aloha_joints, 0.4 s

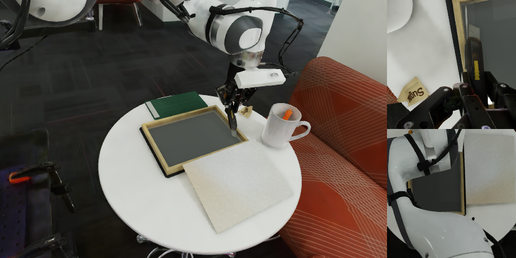R joints -3 57 17 -70 -16 124 -69, 745 105 79, -1 -1 -100, -99 12 1, 25. Camera 326 -390 551, 37 64 -67, 90 -43 9
[-0.056, 0.987, 0.290, -1.222, -0.280, 2.170, -1.203, 0.28]

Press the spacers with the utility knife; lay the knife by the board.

[-0.070, 0.991, 0.308, -1.221, -0.289, 2.172, -1.309, 0.01]
